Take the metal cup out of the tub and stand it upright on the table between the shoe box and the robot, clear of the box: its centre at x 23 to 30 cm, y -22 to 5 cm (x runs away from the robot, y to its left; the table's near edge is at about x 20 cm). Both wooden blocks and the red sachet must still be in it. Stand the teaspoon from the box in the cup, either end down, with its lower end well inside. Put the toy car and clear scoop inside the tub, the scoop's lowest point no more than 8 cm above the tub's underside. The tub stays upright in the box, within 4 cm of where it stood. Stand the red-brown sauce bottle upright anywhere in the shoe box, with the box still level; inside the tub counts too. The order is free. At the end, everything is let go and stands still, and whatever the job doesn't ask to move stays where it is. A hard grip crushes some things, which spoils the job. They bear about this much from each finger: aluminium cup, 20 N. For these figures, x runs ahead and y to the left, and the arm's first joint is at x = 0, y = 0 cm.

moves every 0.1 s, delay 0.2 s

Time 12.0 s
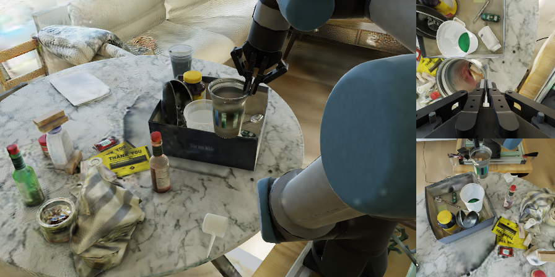C539 R524612430481598506594520473004

R510512484
R509513485
R509515485
R509516485
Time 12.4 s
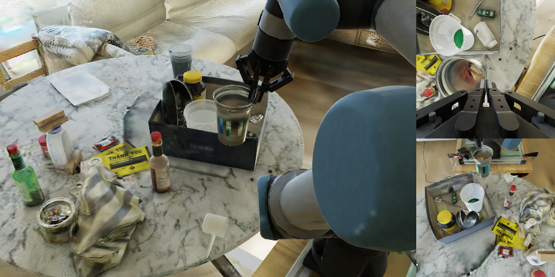C539 R526614427481598506594520473004

R509517485
R509518485
R509518485
R509518485
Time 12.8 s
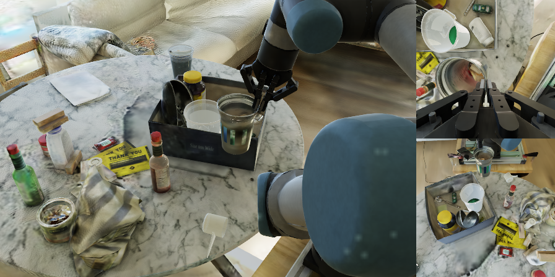C539 R528619423481598506594520473004

R507515488
R507515488
R506516489
R507517488
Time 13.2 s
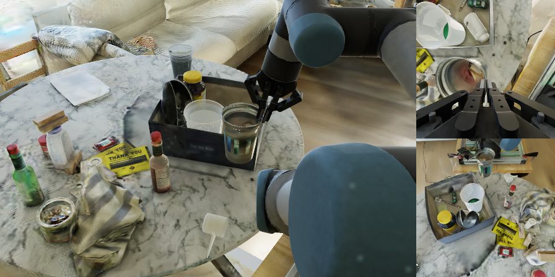C539 R530623420481598506594520473004

R507519488
R507519487
R507520487
R508520487
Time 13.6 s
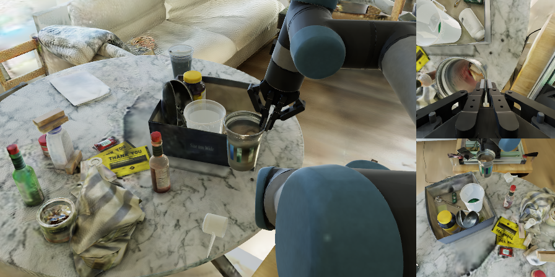C539 R532627418481598506594520473004

R508520487
R506521490
R504522493
R502523496
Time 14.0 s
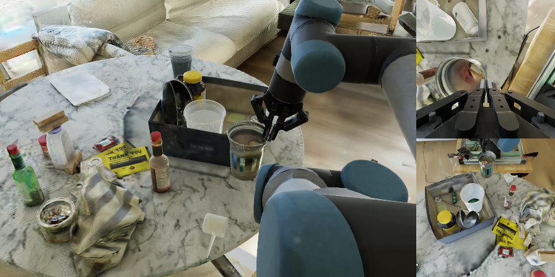C539 R534632414481598506594520473004

R501524498
R500524499
R500524500
R500524500
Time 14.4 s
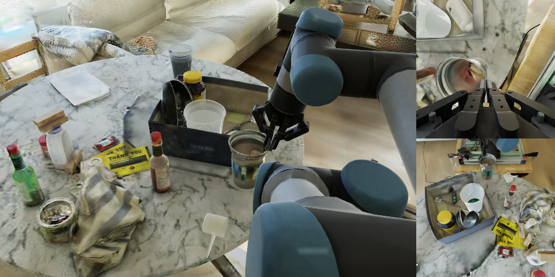C539 R534637414481598505594520473004

R500523500
R500520500
R500516500
R500513500
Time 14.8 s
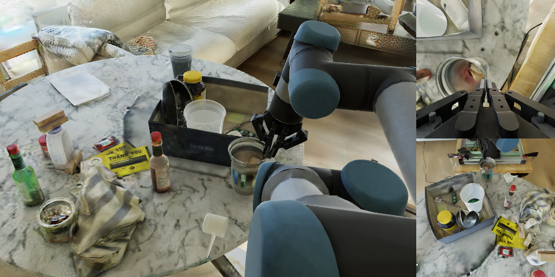C539 R534643414481598506594520473004

R500511500
R500510500
R500509500
R500509501
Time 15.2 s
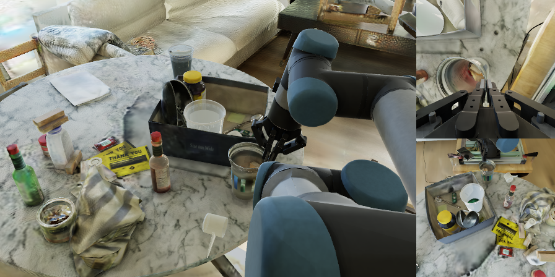C539 R534646414481598506594520473004

R500506501
R500504501
R500502500
hold
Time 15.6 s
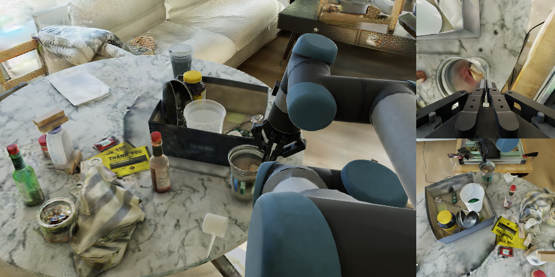C539 R534648414481598506594520473004

R500500500500500500516
R500500500500500500516
R500500500500500500516
R500500500500500500516
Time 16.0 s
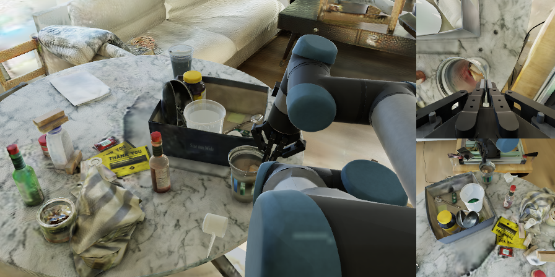C539 R534648414481598506594520473009

R500494500500500500506
R500488500
R500482500
R500477501
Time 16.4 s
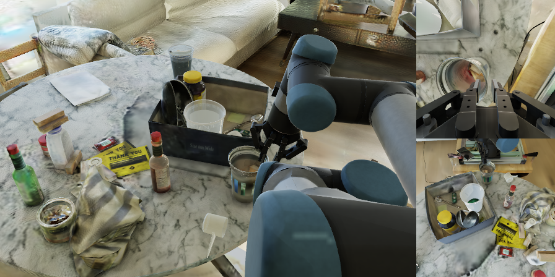C539 R534648413481598505594520473020

R500477501
R500482501
R500487501
R500492500
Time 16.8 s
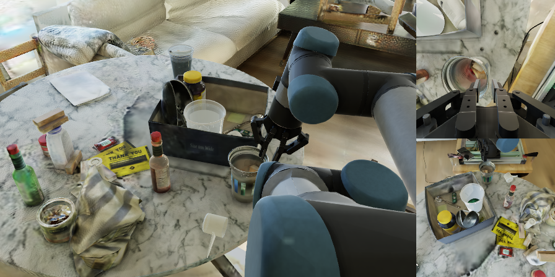C539 R534643414481598505594520473020

R500495500
R500496500
hold
hold
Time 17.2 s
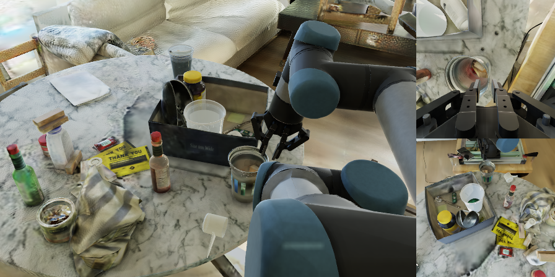C539 R534641414481598505594520473020

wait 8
R500500502499501499500
R502495509498503498500
R505488521497507497500
R507480536496512495500
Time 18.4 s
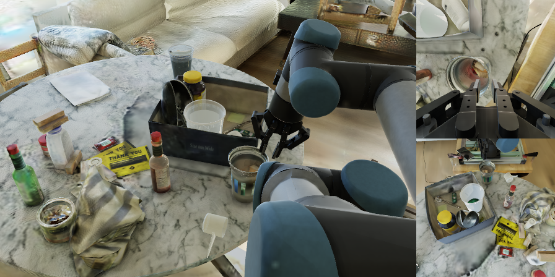C539 R534641414481598506594520472020

R509476552496517493500
R508475568496521491500
R504479583497523490500
R499486594498525489500
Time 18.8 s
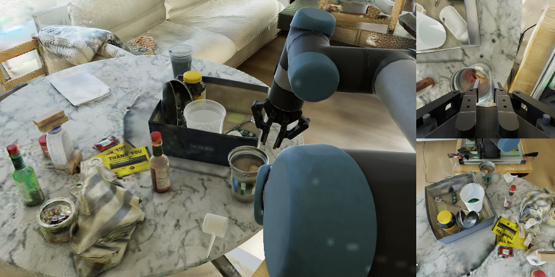C539 R536637423486599504591515462020

R493495600499525489500
R488504599500525489500
R484511592501523490500
R483515579502519492500
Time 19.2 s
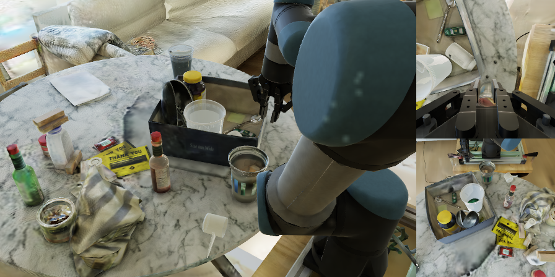C539 R536634445495600504582506443020

R485514560502514494500
R489510540502509496500
R493506524501505497500
R496502513501503498500
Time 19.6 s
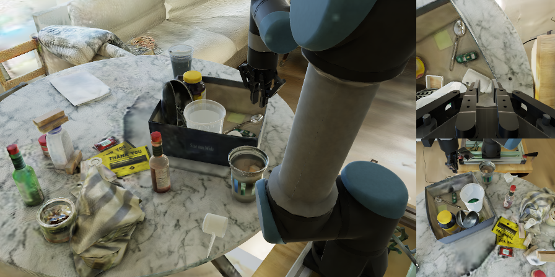C539 R532637463503600505572501431020

R498500507
R499499504
R499499503
R499499502
